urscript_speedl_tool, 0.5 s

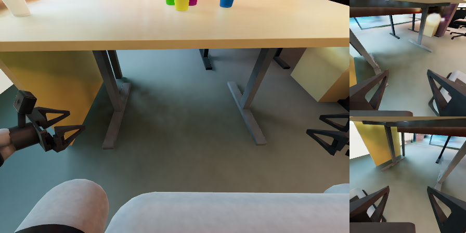R 424 346 302, -57 32 76, 80 0 60, 89. L -299 346 314, 60 31 74, 78 -1 -63, 89. Base. Camera 168, 1 72 69, 100 -1 0

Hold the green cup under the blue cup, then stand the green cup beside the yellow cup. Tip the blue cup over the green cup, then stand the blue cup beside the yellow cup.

speedl(in_tool([0.067, 0.000, -0.022, 0.00, 0.00, 0.01]), a=5) # right
rq_move(0) # right
speedl(in_tool([0.068, 0.001, -0.022, 0.00, 0.00, 0.00]), a=5) # left
rq_move(2) # left
set_base([0.000, 0.000, 0.000])
